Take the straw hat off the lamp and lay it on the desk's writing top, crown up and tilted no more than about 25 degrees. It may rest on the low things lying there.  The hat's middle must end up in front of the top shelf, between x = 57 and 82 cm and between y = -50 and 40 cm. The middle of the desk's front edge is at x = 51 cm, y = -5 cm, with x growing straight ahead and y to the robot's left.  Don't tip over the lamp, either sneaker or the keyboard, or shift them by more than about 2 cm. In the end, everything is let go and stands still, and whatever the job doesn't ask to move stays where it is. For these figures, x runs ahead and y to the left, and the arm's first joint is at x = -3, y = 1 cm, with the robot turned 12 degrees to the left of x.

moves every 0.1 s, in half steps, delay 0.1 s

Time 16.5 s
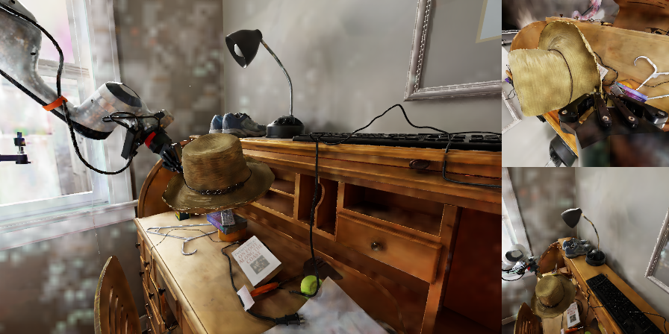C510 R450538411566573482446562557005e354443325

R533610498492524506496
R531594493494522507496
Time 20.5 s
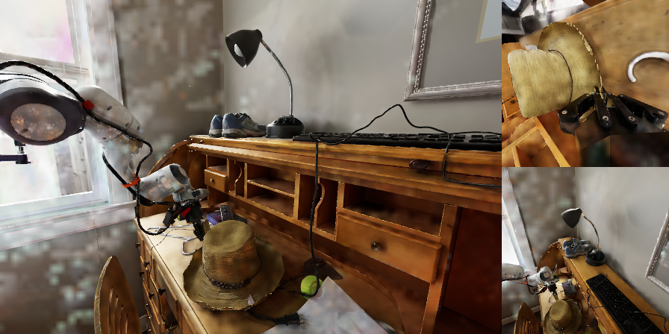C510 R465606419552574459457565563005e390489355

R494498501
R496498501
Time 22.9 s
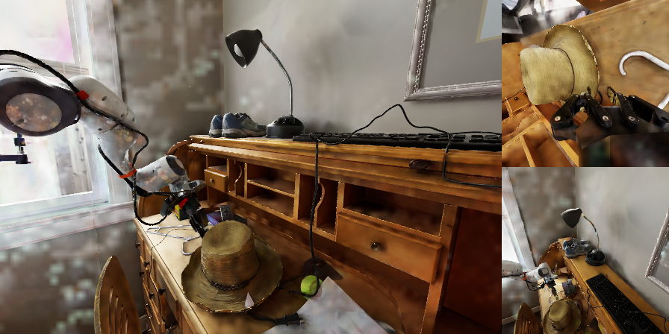C510 R459595424552576461456563564041e386482354

R449374508496502501518
R454388501496502501509
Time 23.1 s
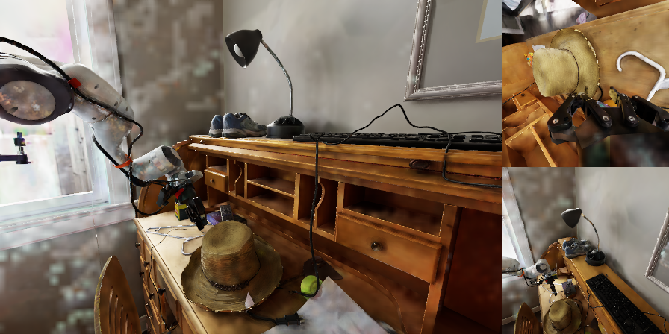C510 R455585426553575461456564564052e383477353

R468430496496504501507
R479466493
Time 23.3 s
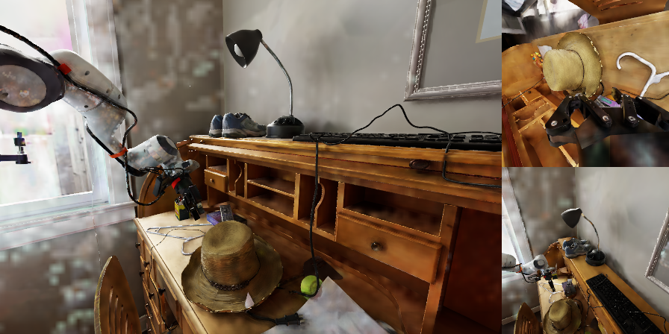C510 R453577427553575461456564563060e381473352

R487492493
R491506494
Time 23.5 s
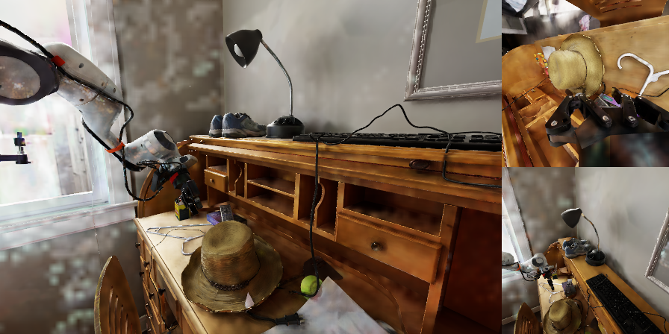C510 R452575426553575460457564563060e380471352

R493506496
R496504499
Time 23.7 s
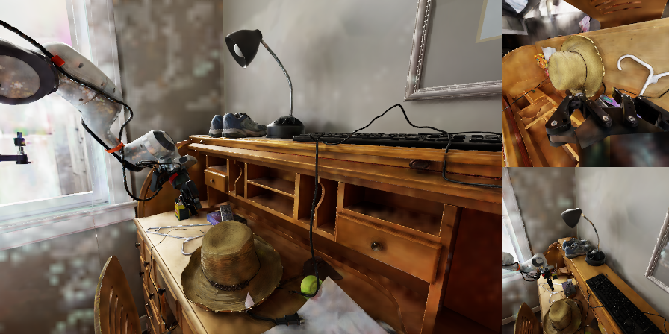C510 R452576426552575460457564563060e379471352

hold
R501500504
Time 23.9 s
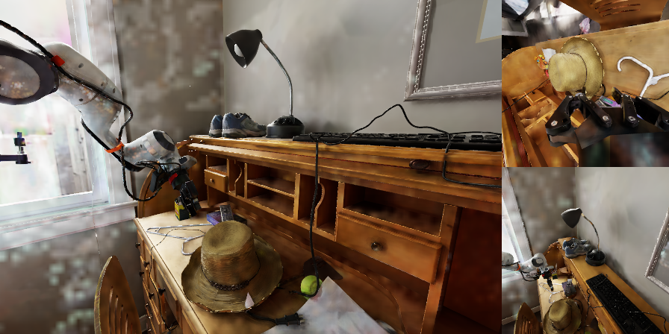C510 R451576425552575459457564563060e379471352

R503500505
R505500505
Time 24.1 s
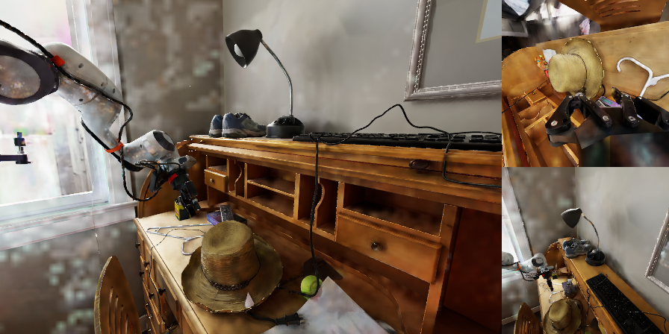C510 R451576425551575458457565563060e379471352

R505500505
R505500505
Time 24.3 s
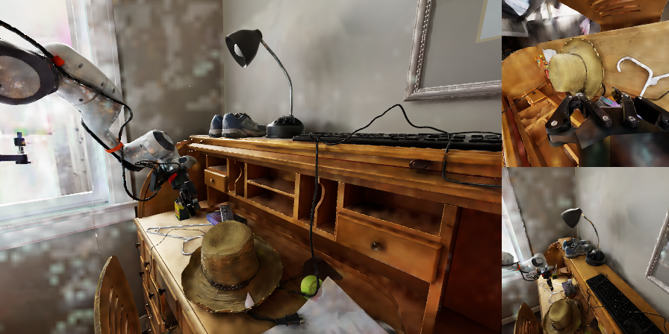C510 R451576425552575458457565563060e379471352

R503502505
R501504502
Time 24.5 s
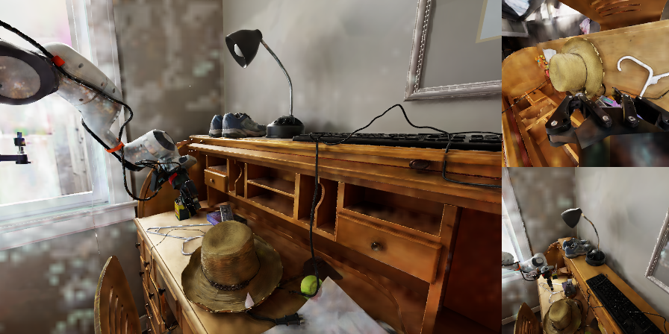C510 R451575426552575458457565563060e379471352

R501504502
hold
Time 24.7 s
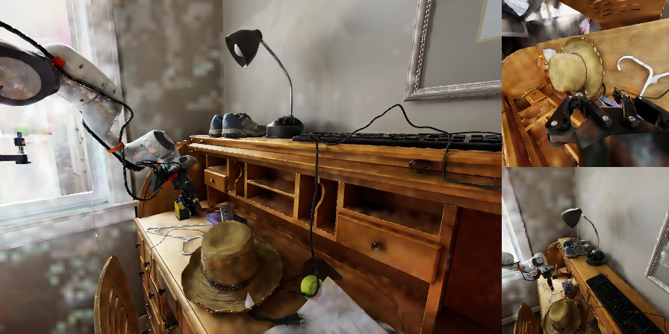C510 R451576426552575458457565563060e379472352

hold
hold
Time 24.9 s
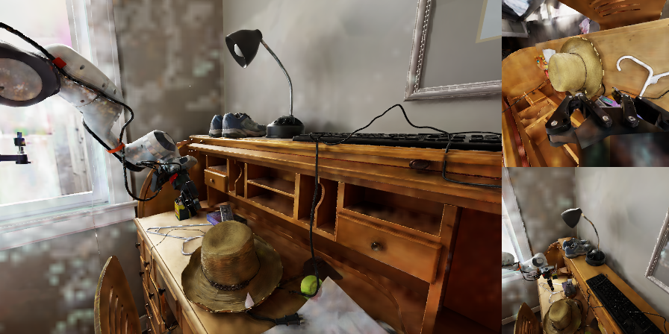C510 R452576426551575458457564563060e379472353

hold
hold
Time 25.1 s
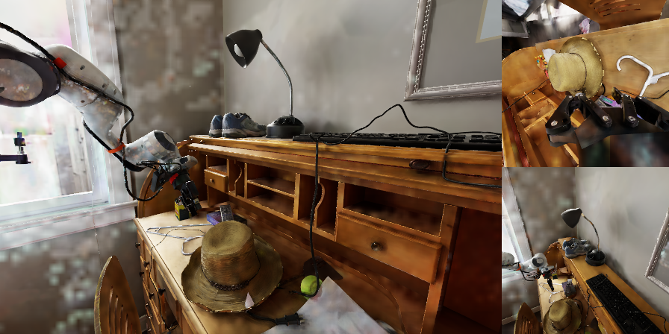C510 R452576426551575458457564563060e379472353

hold
hold
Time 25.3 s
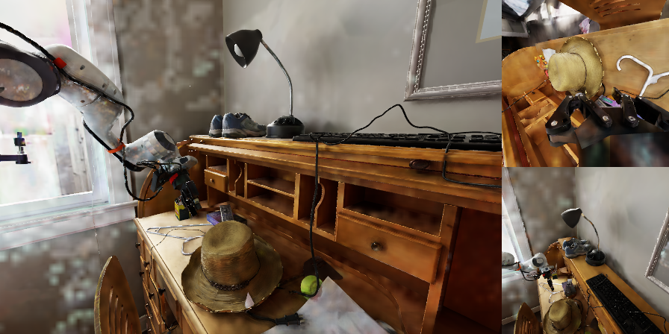C510 R452576426551575458457565563060e379472353

hold
hold
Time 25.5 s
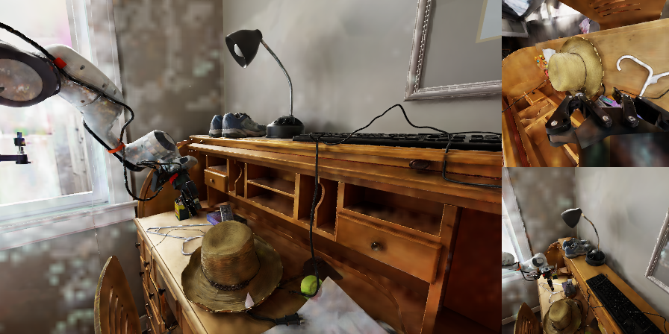C510 R452576426551575458457565563060e379472353

hold
hold
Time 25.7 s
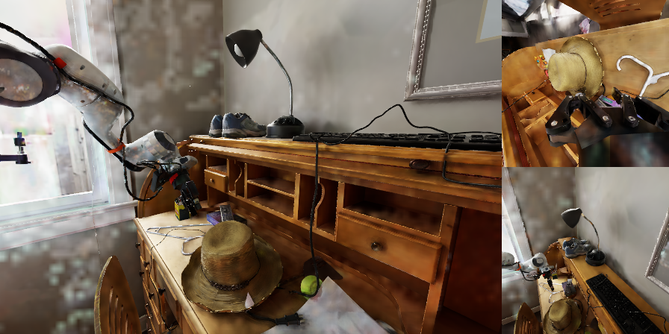C510 R452576426551575458457565563060e379472353

hold
hold
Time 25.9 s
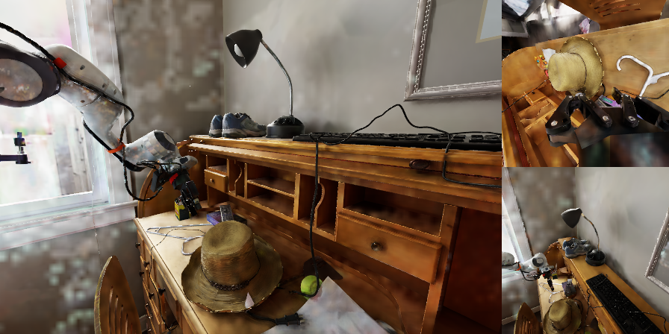C510 R452576426551575458457565563060e379472353

hold
hold
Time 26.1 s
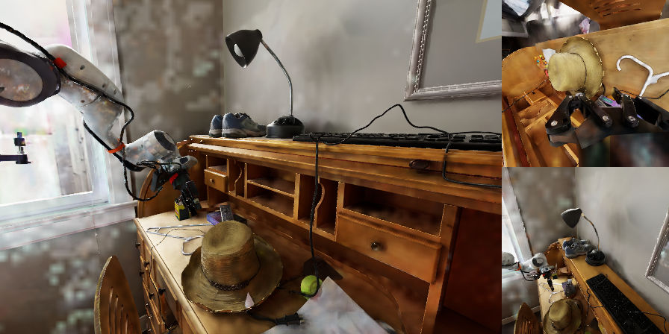C510 R452576426551575458457565563060e379472353

done
